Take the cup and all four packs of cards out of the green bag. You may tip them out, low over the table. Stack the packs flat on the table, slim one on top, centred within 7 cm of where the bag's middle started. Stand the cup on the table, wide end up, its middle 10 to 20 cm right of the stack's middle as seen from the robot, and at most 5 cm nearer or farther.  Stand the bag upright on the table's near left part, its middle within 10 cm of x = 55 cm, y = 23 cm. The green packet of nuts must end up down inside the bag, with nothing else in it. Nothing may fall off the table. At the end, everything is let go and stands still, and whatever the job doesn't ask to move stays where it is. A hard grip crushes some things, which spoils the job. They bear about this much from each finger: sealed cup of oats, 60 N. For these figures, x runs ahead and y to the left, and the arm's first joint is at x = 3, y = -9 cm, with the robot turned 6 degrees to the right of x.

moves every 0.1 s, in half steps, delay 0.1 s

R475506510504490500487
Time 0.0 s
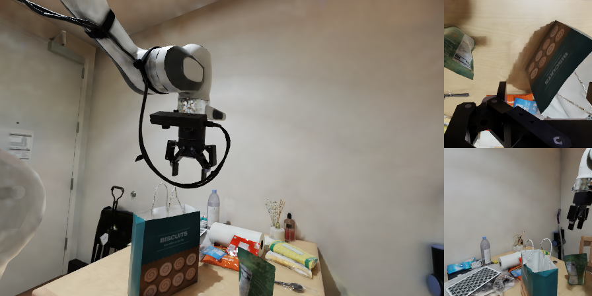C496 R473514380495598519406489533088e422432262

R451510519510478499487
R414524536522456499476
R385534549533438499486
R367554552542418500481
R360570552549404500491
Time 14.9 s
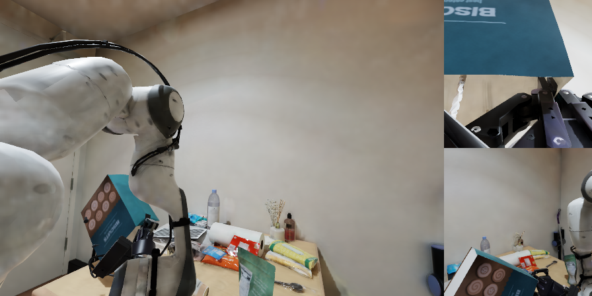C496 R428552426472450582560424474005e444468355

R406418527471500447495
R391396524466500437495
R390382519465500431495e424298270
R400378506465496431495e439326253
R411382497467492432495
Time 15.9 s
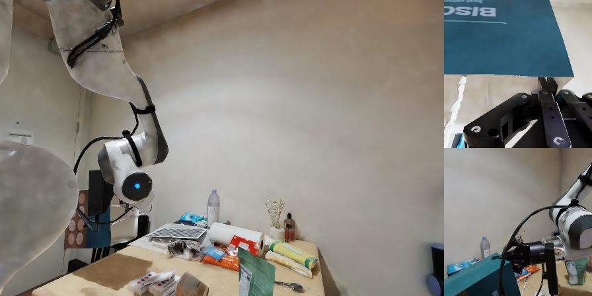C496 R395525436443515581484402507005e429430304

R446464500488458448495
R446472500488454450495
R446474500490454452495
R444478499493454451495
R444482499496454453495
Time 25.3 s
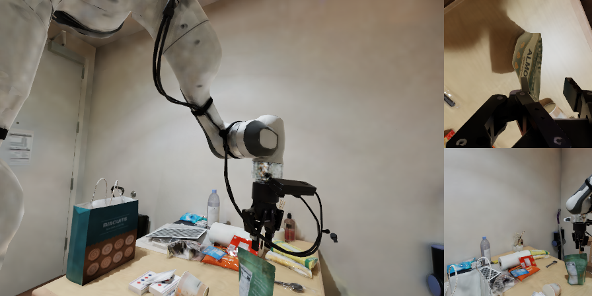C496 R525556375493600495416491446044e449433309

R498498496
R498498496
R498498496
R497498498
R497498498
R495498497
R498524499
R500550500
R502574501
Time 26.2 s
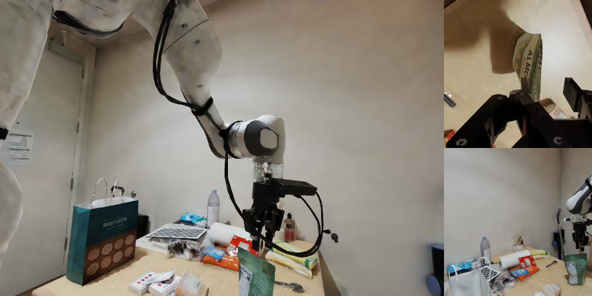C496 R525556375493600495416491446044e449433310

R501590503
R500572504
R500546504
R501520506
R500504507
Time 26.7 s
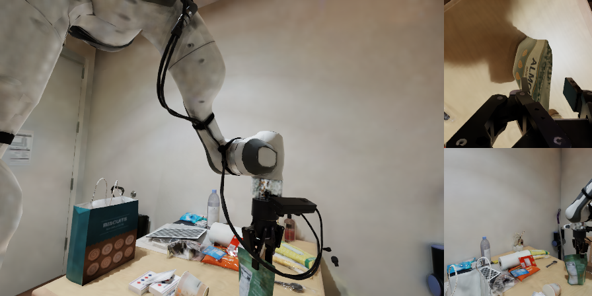C496 R525567374494600493416491446044e452436314

R500500507503500502460
R500500507503500502460
R500500507503500502460
R500500507503500502469
R500500507503500502479
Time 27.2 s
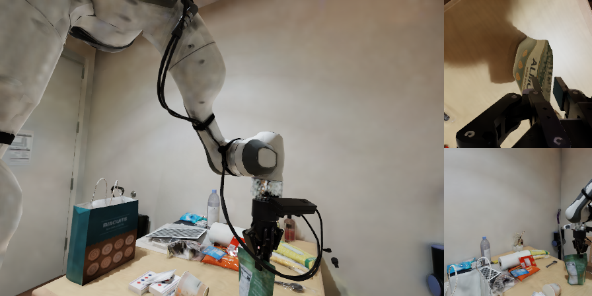C496 R525567374493600494416491446017e452436315

R501500506503500502488
R502502504502500501494
R504502500500500500495
R504502500500500500495
R504502500500500500495
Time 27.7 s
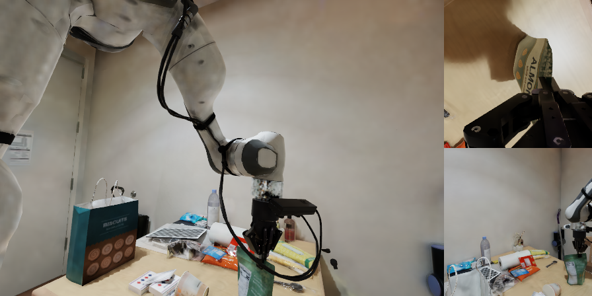C496 R524567375492600495416491446005e452436315

R504502500
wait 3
R498480499
R496460500
R488422509
R478388517
R446364535497506501496
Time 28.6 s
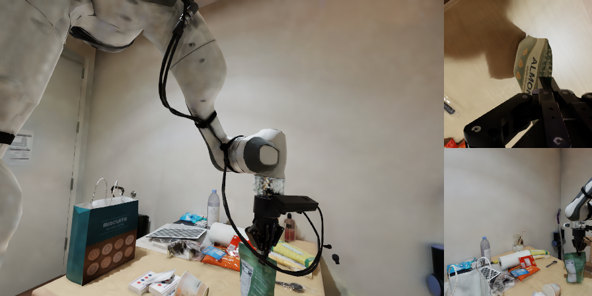C496 R526564377493600496416492446004e451435314

R417356547496512500496
R366382565496522500496
R326412576496530500496
R297442582494538499496
R284462580492542498496
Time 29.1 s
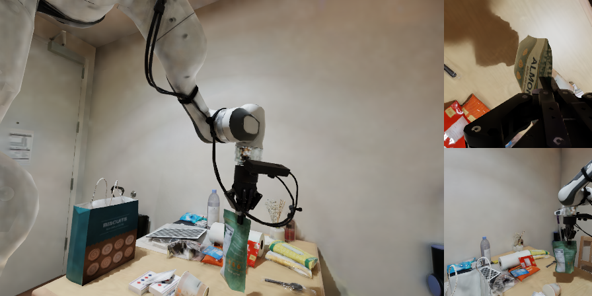C496 R509543392491600499411492455004e444431307

R283468573492544498496
R290466570492544498496
R297462565494546499496
R303456564494546499496
R310442549497546498496
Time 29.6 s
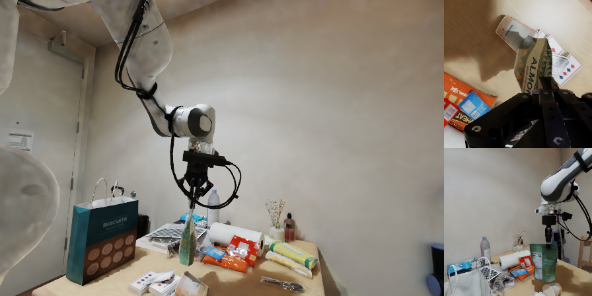C496 R468539412491600499403491478004e436430306

R312430534496546500496
R319404492496544500496
R324382455496542500496
R328362420497540498496
R333352397497540498496
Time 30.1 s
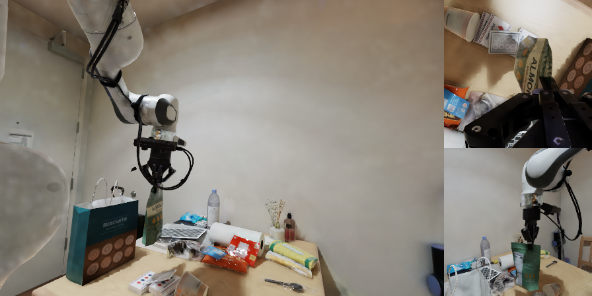C496 R433526418490600501401490503004e430429301

R335352391498538499496
R336360389498538496496
R338376405498538496496
R337390421498536496496
R335424462498530496496
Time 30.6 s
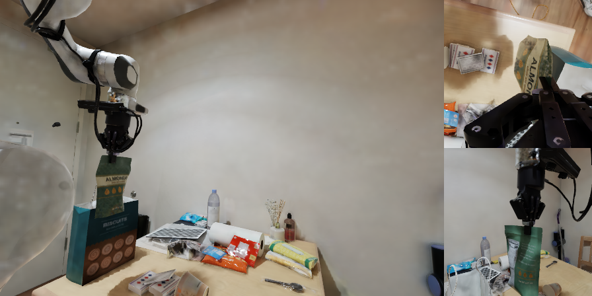C496 R399500404490599504403489523004e425428284

R334452499495524497496
R339484540493516496496
R345506572492510498496
R394516604490508496496
R436518627493506496496
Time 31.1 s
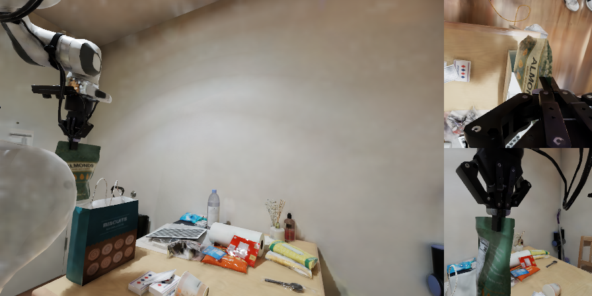C496 R367493405490599505406489531004e421429290

R503514648496506495496
R549508657496506495497
R569502644496506495497
R572498627496504495497
R549492580497502493497
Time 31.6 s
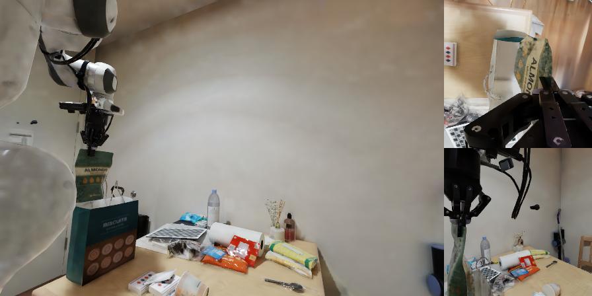C496 R369498431489599504406488533004e421434316

R524488541497502493497
R508484510498500492497
R503482495498500492497
R503482488498500492497
R504486486498500492497
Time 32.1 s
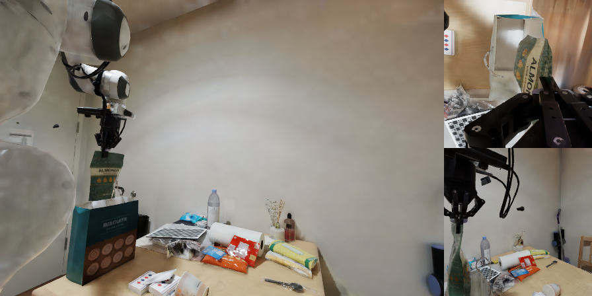C496 R373498440488599503407488534004e422438325

R504490490498502492497
R503496495499502494497
hold
hold
hold
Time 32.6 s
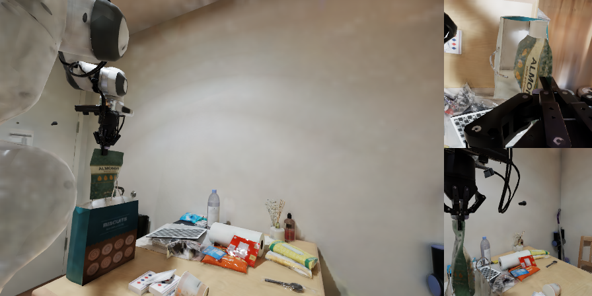C496 R374496439492600503406492533004e422438325

hold
hold
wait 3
R499522497
R499546494500502500497
R499594494
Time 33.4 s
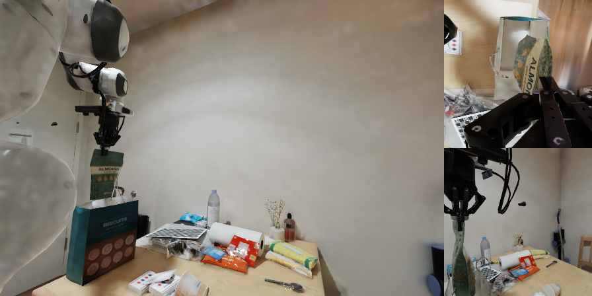C496 R374497439492600502406492534004e422438326

R499634494
R501670494
R505688491
R510692492
R512688491
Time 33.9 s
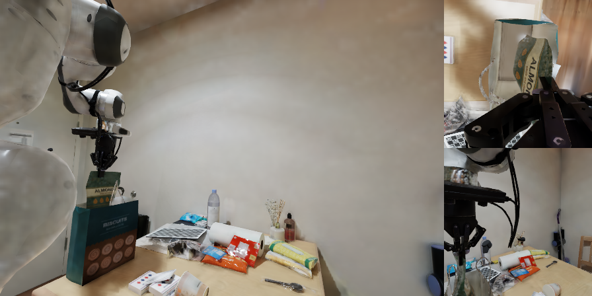C496 R372522439492600500406492534004e422439328

R512678491
R512670491506502499497
R511644493506502499497
R510622495506502499497
R511580497506502499497
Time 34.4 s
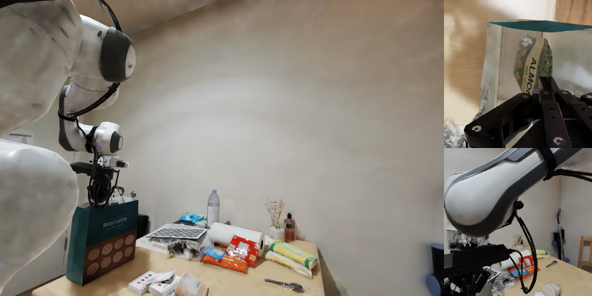C496 R372555438492600500406492534004e421444335

R511546497506502499497
R511516497506502499497
R511498497507502500497
R512494496506502499519e508488486
R512496496506502499519e508488486
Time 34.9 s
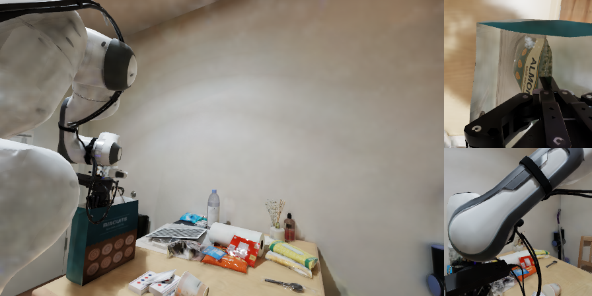C496 R372563438491600500406492534004e420447338

R513496494506502499517
R511496493504502500508
R512498491
R512500488
R510502487
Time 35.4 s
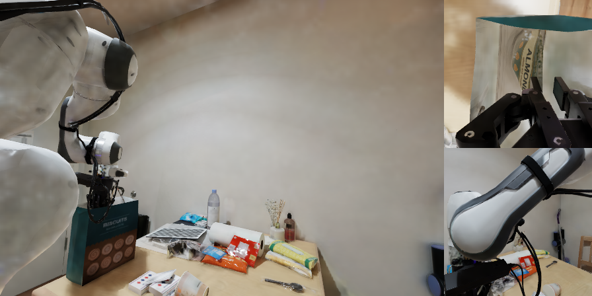C496 R372562439492600502407491535022e421446338

R507502488
R502500492
hold
hold
R498490496
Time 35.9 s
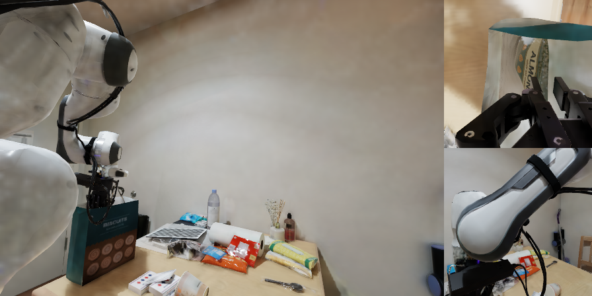C496 R373562437492600503407491535022e421445336

R496480491
R489456479
R485436467
R479410450
R478394437
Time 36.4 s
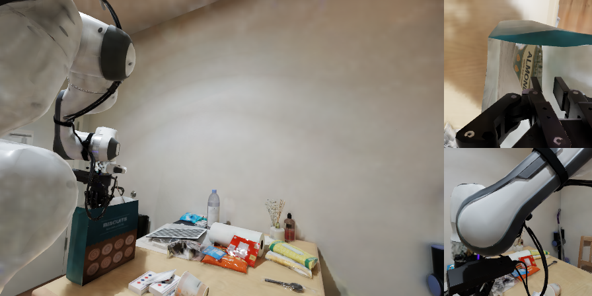C496 R372557436492600505407491535022e421442332

R485386429496502500504
R494386426
R535408428495510497517
R572428429496518495513
R625462434498534487525
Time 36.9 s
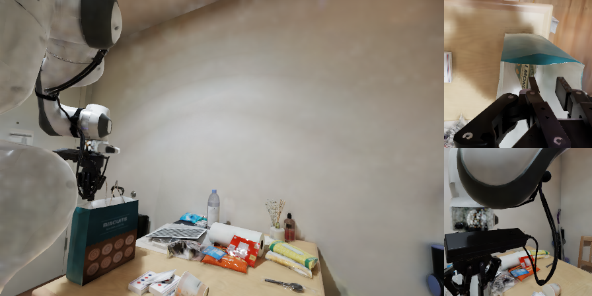C496 R371538426494600506407493537032e421434318

R663486438501548484515
R688514442505560477525
R699530451508568472518
R694546460509572470523
R685556466512572470514
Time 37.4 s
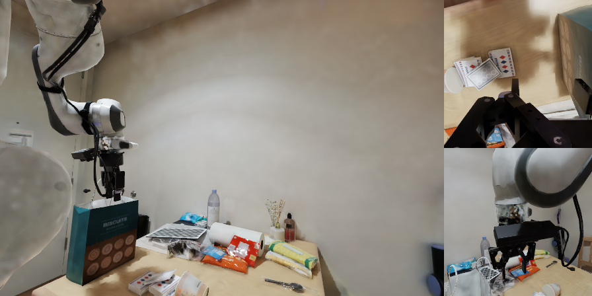C496 R404538416511599507425504566064e424430304

R677568475512572470523
R673576482513572471514
R667588488512572472511
R663600495512572472505
R653618500511572474500
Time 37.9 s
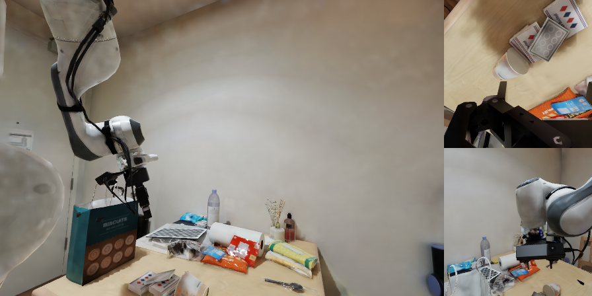C496 R440551408536593503466510593088e427430305

R646632508511574474500
R629648512511572474500
R618656519510572473500
R592648526509564475500
R571636530507556476500
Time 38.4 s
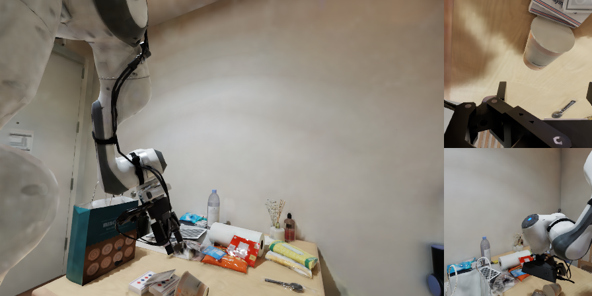C496 R466575403550586489513505599088e434436322

R546592533503538480500
R525552532501524484500
R516518531498512487500
R513500529499506490500
R513494525498504492500
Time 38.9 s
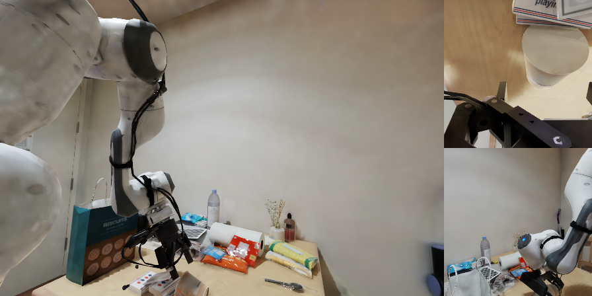C496 R471590403553583481533500594088e438446337

R513496520497502493500
R511500516496502495500
R505506510
R501508506
R499506502
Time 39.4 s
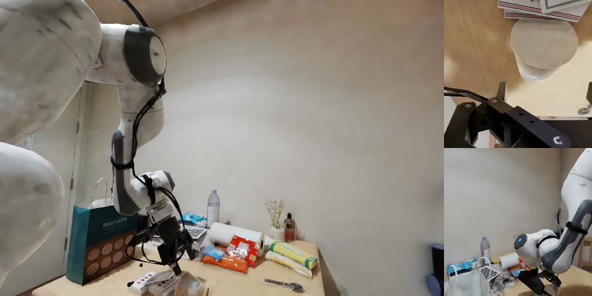C496 R473589406556581480534500594088e438447339

hold
R498498496
R498496496
R498496496
R498494496
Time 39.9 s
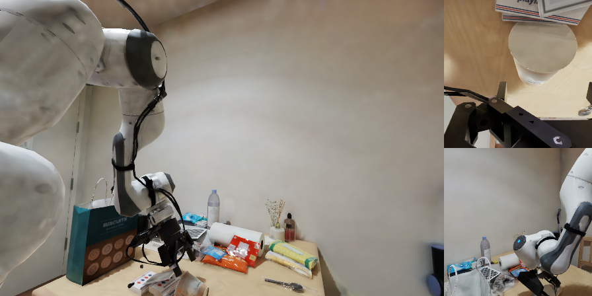C496 R473590407556581479535500594088e438448340

R499494497
R499494497
R499494497
R499494497
R499496497
